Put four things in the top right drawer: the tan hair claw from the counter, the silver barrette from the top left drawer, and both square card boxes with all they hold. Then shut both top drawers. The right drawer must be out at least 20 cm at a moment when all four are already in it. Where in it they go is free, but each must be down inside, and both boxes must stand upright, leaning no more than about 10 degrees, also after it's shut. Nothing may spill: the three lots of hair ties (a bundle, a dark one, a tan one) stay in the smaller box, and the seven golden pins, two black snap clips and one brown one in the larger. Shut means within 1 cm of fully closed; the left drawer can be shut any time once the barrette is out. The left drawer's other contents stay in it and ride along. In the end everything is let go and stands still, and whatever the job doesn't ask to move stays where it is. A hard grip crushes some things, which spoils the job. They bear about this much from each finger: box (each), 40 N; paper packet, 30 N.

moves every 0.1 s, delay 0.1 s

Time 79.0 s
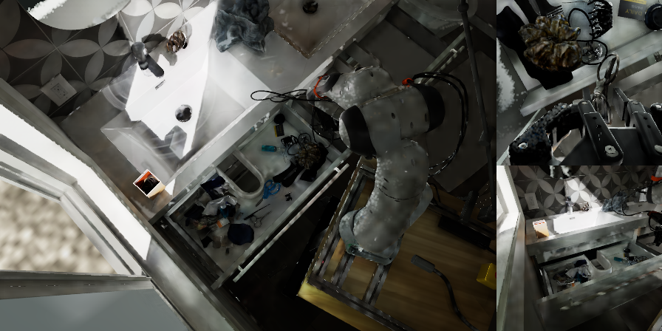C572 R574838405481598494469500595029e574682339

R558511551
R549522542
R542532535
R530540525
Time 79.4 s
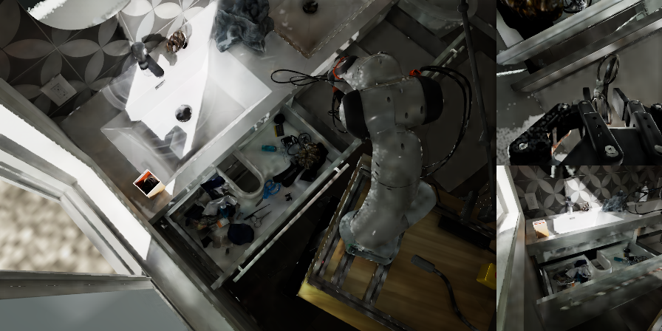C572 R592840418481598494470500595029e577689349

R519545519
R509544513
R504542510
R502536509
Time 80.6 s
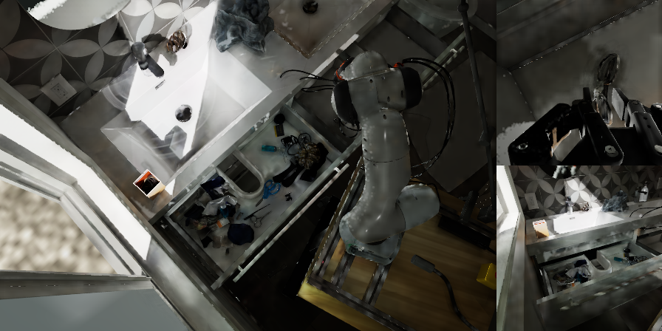C572 R602867422481598491468503595029e579710368

R500514505503500500490
R500510505503500500490
R499507505
R500505503
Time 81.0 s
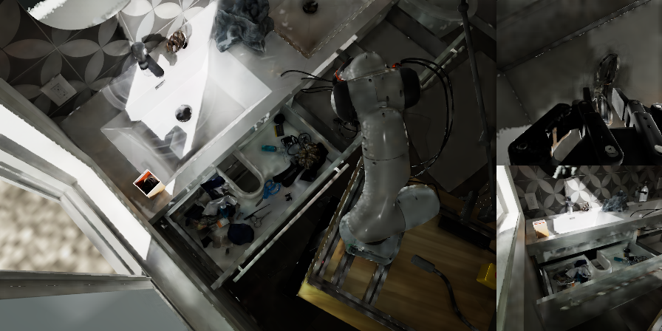C572 R602870423481598491468502595029e579713369

R501504503
R501503503
R501502503
R501501502
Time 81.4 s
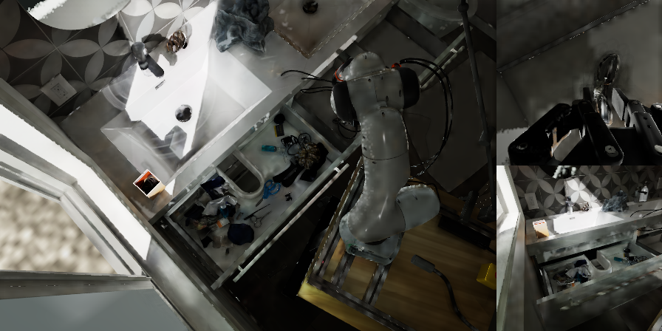C572 R602871423481598492468502595029e579713370

hold
hold
hold
hold
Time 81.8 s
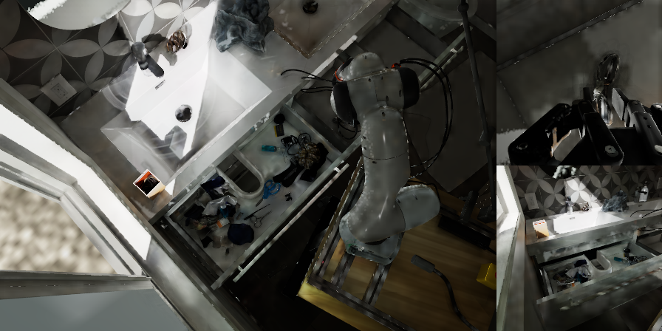C572 R602871424481598493468500595029e579714370

R501500498
R501500498
R501500498
R501500498
R501500498
R501500498
R501500498
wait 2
R501500499500500500516
R500499499500500500516
R500499499500500500516
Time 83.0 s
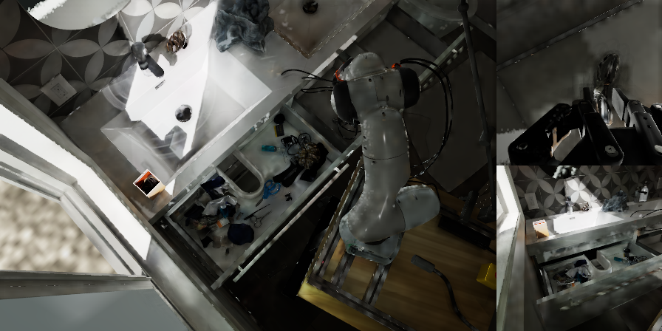C572 R603871424481598493468500595032e579714370

R500499500500500500510
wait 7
R502481500
R505463501
R498445496499499495500
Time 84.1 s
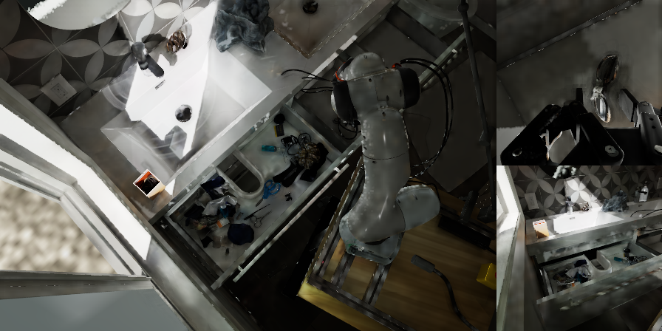C572 R603871424481598494468500595045e579712369

R489431489497499491500
R470428481496500487500
R455431475495500484500
R446438468495499483505
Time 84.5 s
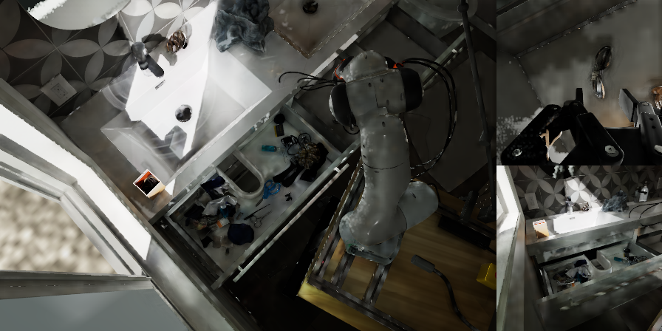C572 R604855423491599493467504594045e574702361

R444443463495499483505
R442451458496499485507
R440456454497498488500
R438466450498497493506
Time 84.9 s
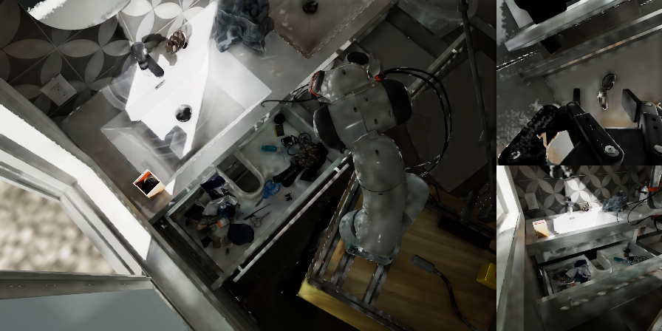C572 R588841413508599489465513593052e562691343

R436473448498496497500
R436478448499496500507
R436480449499496501500
R434480451500496502506
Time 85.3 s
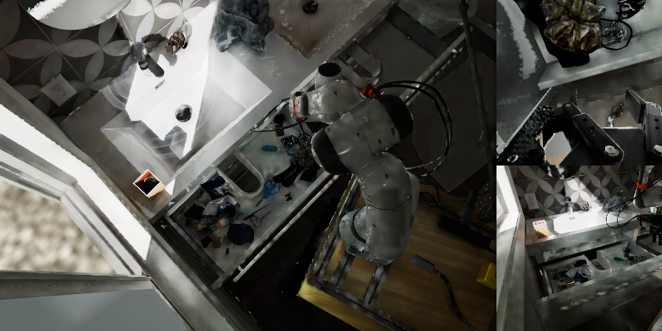C572 R570836398514598487460518590059e559684328

R433480452500495502500
R431481452501495502506
R430481451501495502500
R428481450501495502508
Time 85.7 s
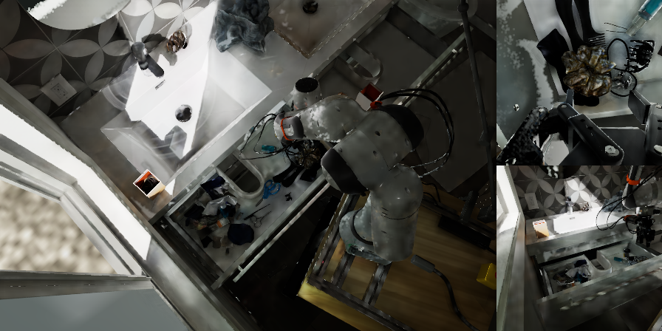C572 R551833382514598487454519587066e562679318

R427481449501495502505
R425481447500495502508
R424482446500494502500
R425480447500494501508
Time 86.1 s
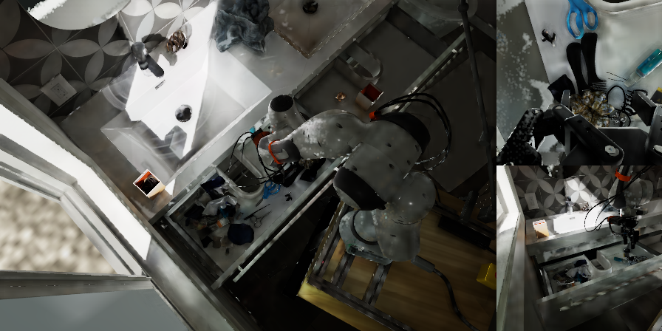C572 R531830366513598488447517583074e564676311

R425477450500494501500
R428473457500495501506
R430470462501496501500
R436466469501496501500
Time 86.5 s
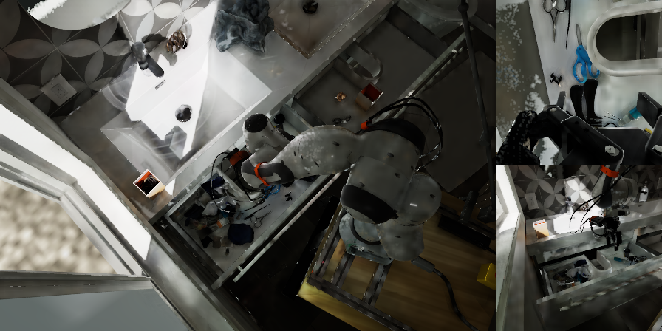C572 R508826348511599488439516578083e565675306

R440464472502496500500
R444460476503497500500
R445458478503497501500
R444452479504497501500
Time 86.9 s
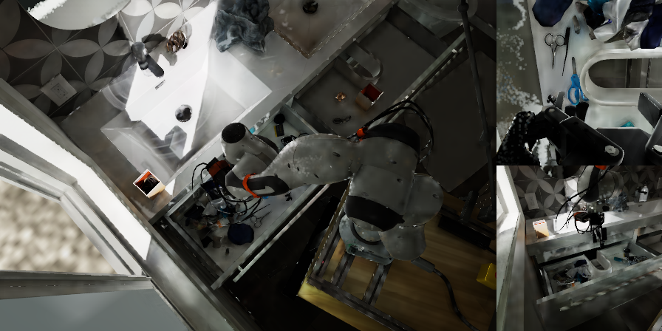C572 R494819340509599489435514575083e565675303

R443447480504496501500
R441440481505496502500
R439436482506496502500
R437432483506496503500
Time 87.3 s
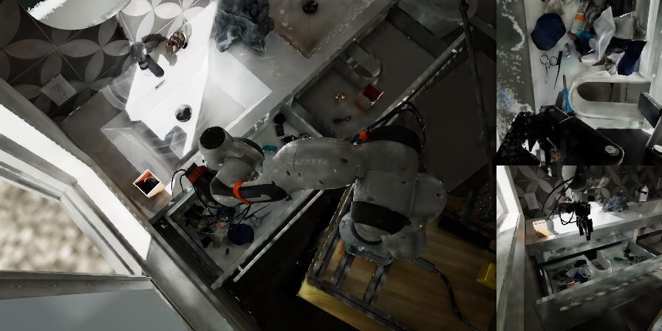C572 R478806334506599492430510571083e566674302

R434430483507496503500
R427436486507497502500
R422442490507497501500
R419459496507498499500
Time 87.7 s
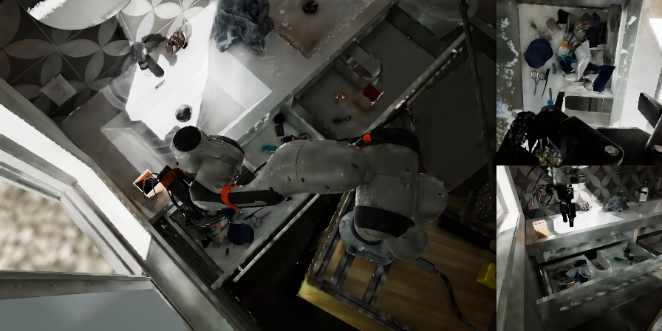C572 R459787328499600494425503566083e564675300

R416475500506500498500
R421492503505501497500
R426502505504501496500
R435506504503501496500
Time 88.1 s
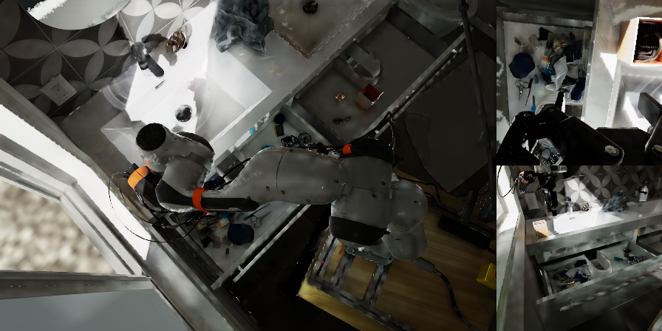C572 R439778328497600498424499565083e553681297

R442505503502500497500
R451503500502500497500
R457500498
R464499496
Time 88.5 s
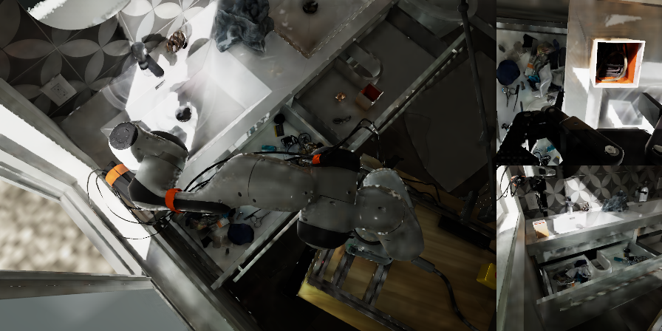C572 R425780331499600499425500566083e540692297

R468499495
R476499493
R483500492
R489500491
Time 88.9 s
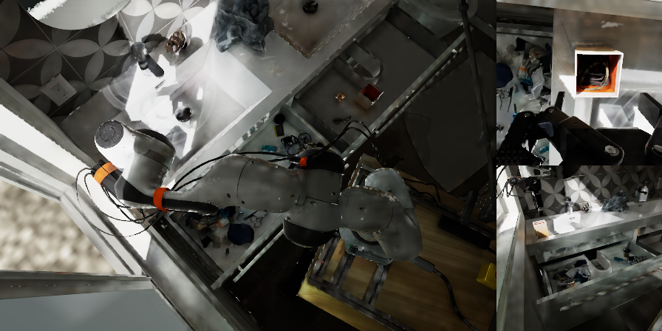C572 R418780332499600500424499565083e533698298

R492499490
R494499489
R495499489
R495499491
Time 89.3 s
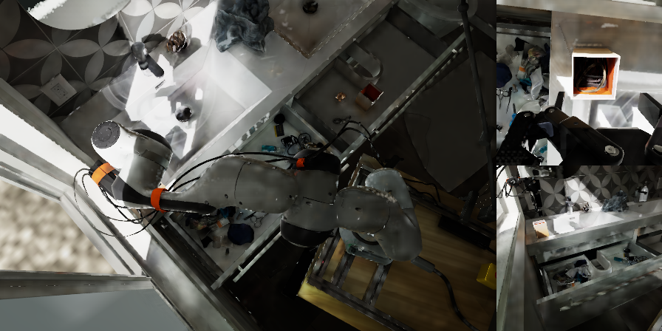C572 R417780332500600500424500565083e532700298

R495499494
R497499497
hold
hold
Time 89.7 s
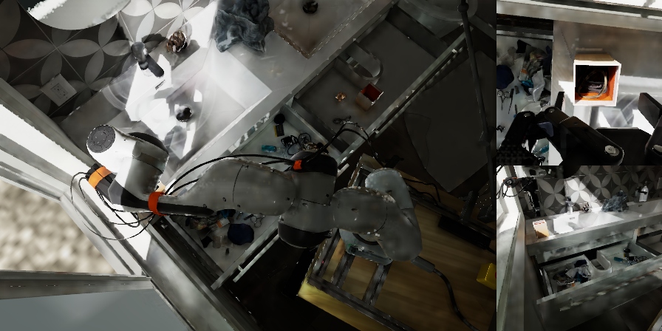C572 R416780329501600500424501565083e531702298

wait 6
R501503500
R501506500
R500508500
R500511500
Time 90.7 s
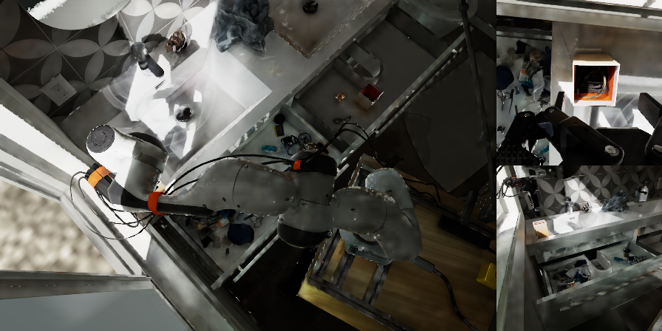C572 R416780330501600500425500566083e531702298

R499513500
R499514500
R498515500
R497512500
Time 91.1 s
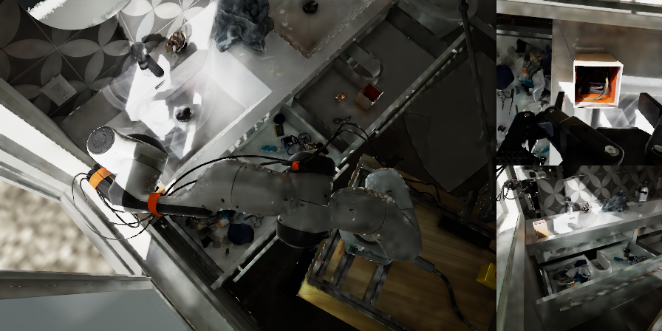C572 R416783330503600501425502566083e530703298

R496512500
R496512499
R496513499500499503500
R497514499
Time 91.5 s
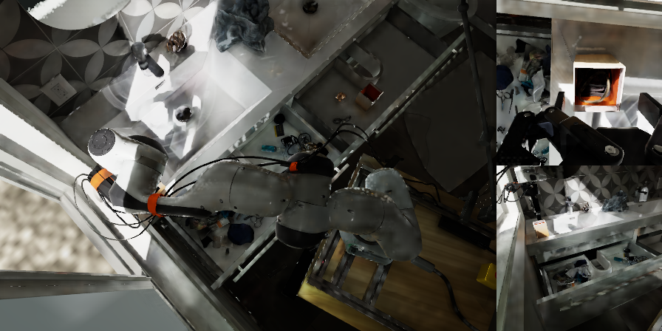C572 R416785330503600501425502566083e530704298

R497514499
R498514499
R497514499
R497511499
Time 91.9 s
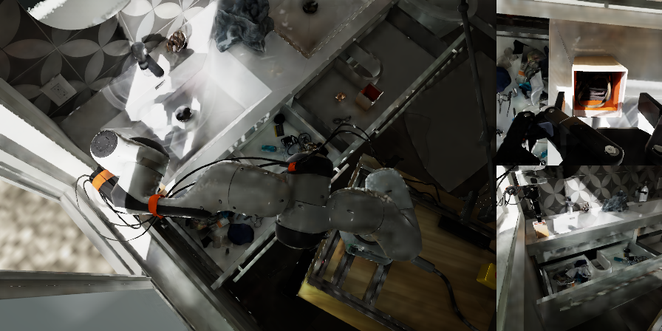C572 R416788330502600501425501566083e529704298

R498511499
R499512499
R499513499
R500514499
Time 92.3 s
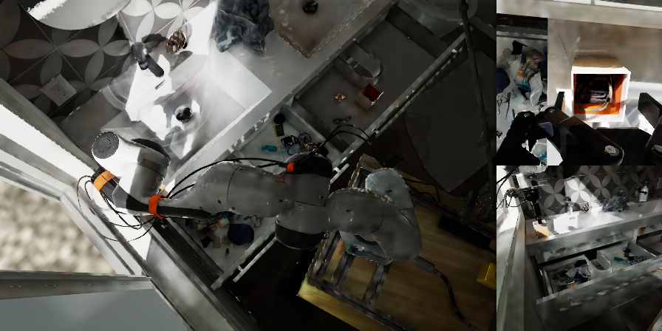C572 R416790330502600501425501566083e529704297

R500514498
R500514498
R500513498
R499510498
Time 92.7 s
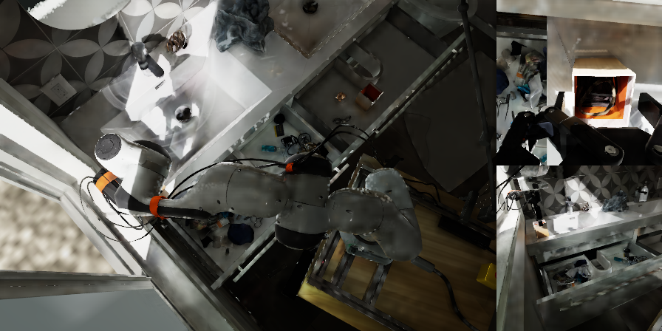C572 R416793330502600501425501567083e529705297

R499507498500497502500
R499505498500497502500
R498504498500497502500
R498504499500497502500
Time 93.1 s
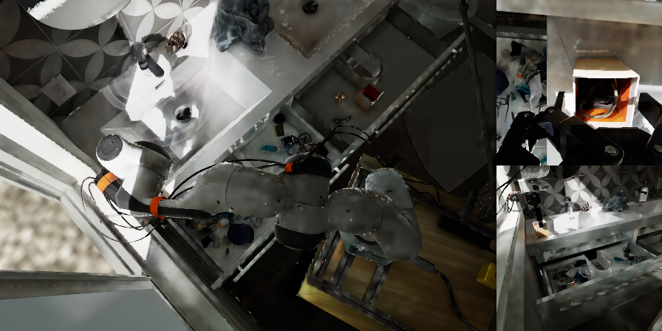C572 R416794330502600500426501567083e529705297

R498504499500497502500
R499503499
R500502499
hold
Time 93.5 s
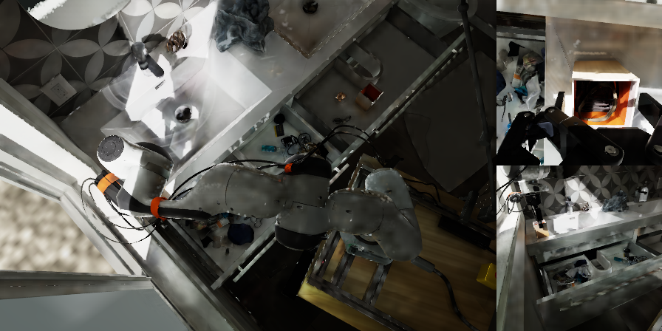C572 R416795330501600501424500565083e529705297

hold
R502498500
R502497500
R502497500
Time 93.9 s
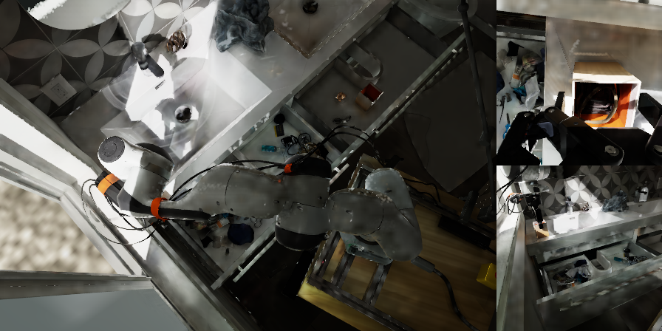C572 R416796329500600501424500565083e529705297

R502497500
R502498500
R502498500
hold
hold
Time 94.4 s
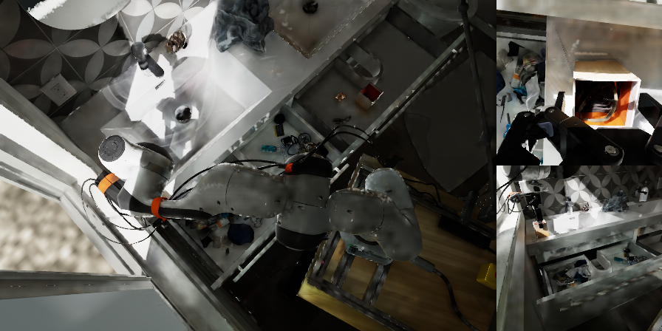C572 R416795329500600500424500565083e529704297

hold
hold
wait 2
R499500501500500500460
R499500501500500500460
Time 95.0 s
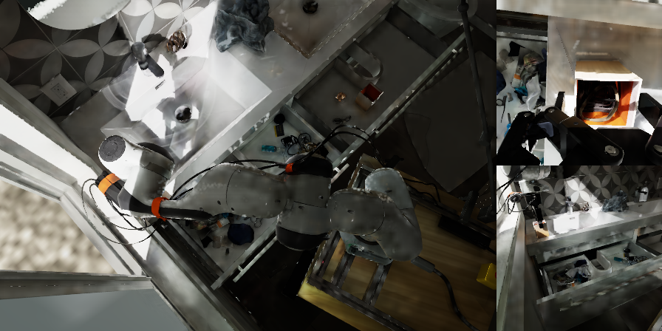C572 R416795329500600500424500565082e529704297

R499500501500500500460
R499501500500500500460
R499501500500500500460
R499501500500500500460
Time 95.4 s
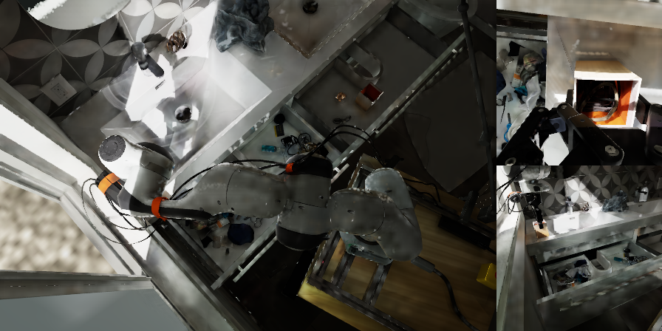C572 R416795329500600500424500565064e530704297

R499501500500500500460
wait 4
R507488500
R515474499500499500490
R530473494500496500490
R544475489500493499490
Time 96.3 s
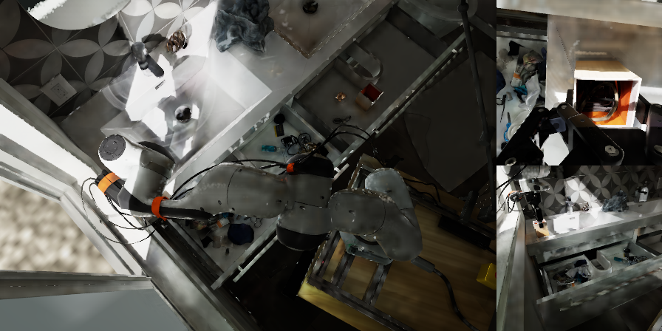C572 R417793330500600500423500564064e531702296

R560484483500490499490
R569492481501488499490
R574498479501487499490
R576499478501486500490
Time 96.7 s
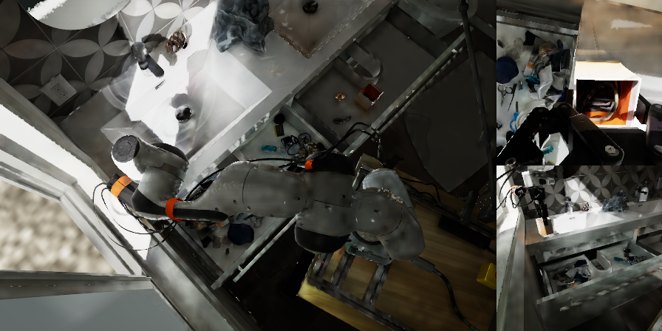C572 R429789326501600500418501558064e540691294

R575501481500486501490
R574502485500486501490
R573507493500485501490
R570511500501484502490
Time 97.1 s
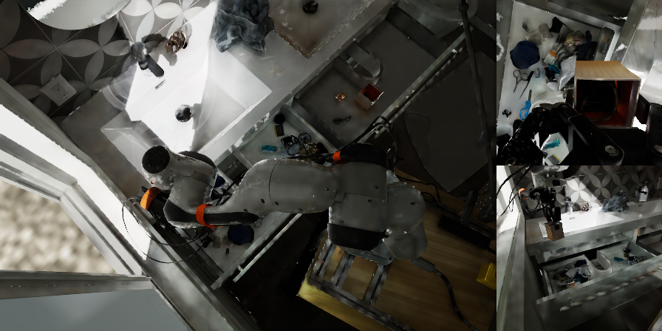C572 R448791321502600500412502547064e555680295

R569521513501483502490
R567529523501482502490
R565538533501481502490
R563543540501480503490
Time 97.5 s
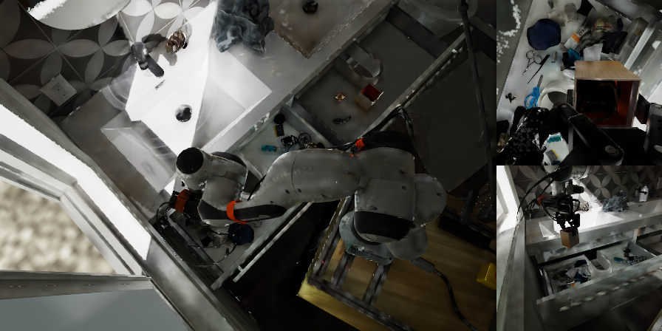C572 R467800324503600500405503532064e565675299

R560544545501480503490
R558543546501480503490
R556538546500481502490
R553534547500482502490
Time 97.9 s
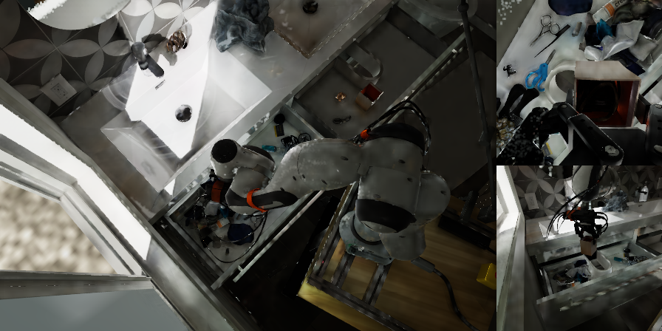C572 R486816337502600500401502513064e568674303

R550528550500482502490
R549524553501483502490
R550517556501483502490
R551512559501483502490
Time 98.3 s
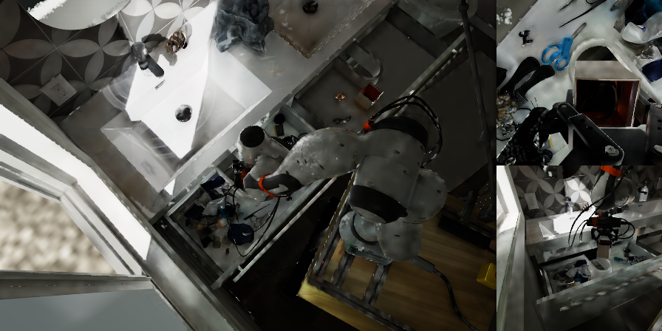C572 R504826351502600499400502495064e567674308

R553506562501484502490
R554502564501484502490
R554499565501484502490
R553497564501484502490
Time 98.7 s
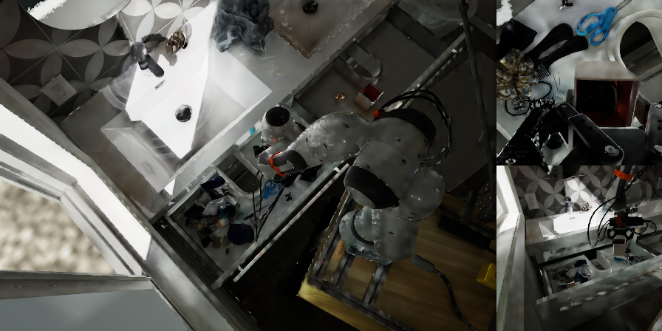C572 R522829368502600499402501479064e569675314

R552497564502484502490
R551498564502484501490
R550498566502484501490
R550498569502484500490
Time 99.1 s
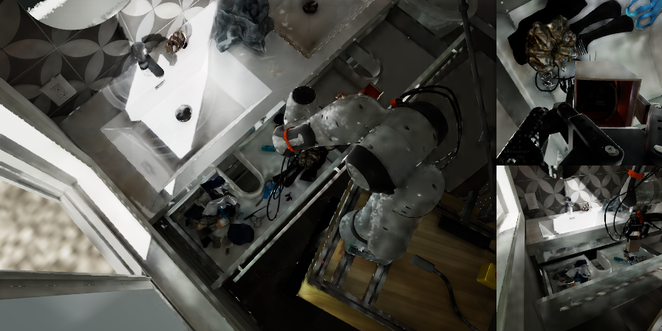C572 R540829385500600499407500465064e573675320

R552499571502484500490
R553500572501484499490
R554501572500484499490
R555502573499483499490
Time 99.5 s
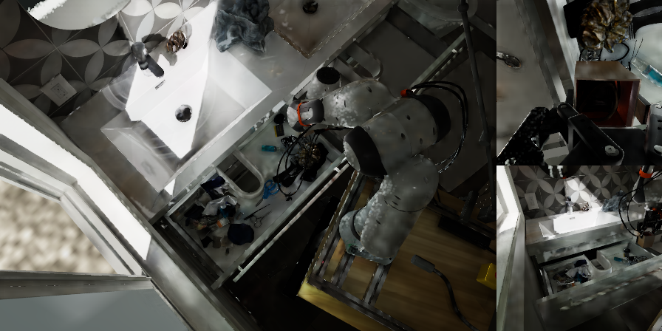C572 R559828403500600501413500451064e574677328

R553503572499483500490
R552504571499484500490
R543512564499486500490
R536520556499488500490
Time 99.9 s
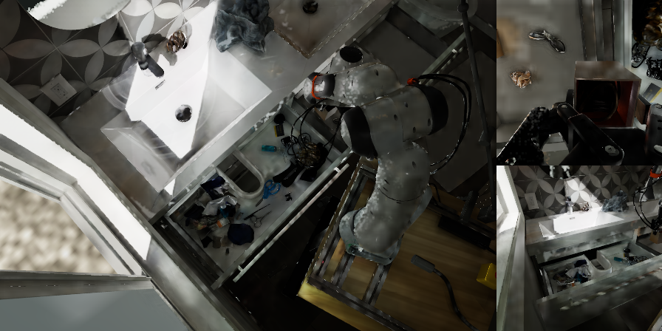C572 R577828421500600501421500438064e575682338

R524533545499490500490
R515542536499492500490
R507546527499495500490
R502546522500496500490
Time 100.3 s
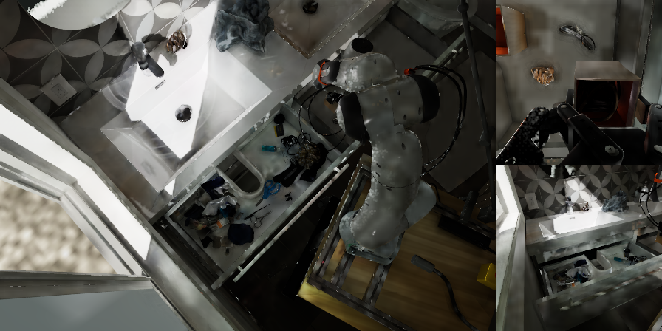C572 R586836431500600500427499431064e575689349

R500542520
R499538518
R498533517
R498529516
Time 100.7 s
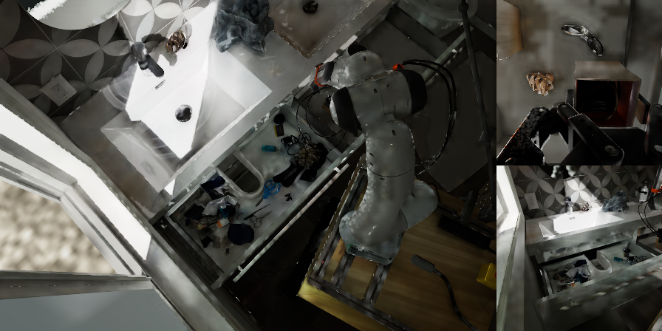C572 R587848432500600498429499430064e574697357

R498525516
R498522515
R498520515
R499519514
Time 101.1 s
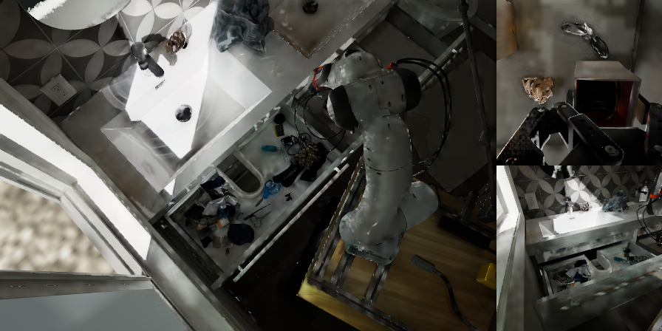C572 R587855433501600498429499430064e573702361

R499519513
R499519512
R498514512
R498509512
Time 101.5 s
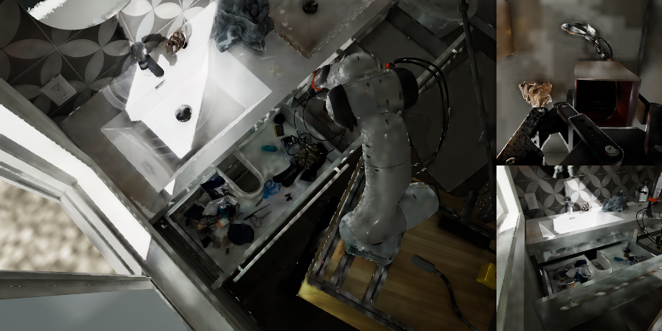C572 R588860433501600498429499430064e574705363

R497505512
R496502512
R496501512
R497502512
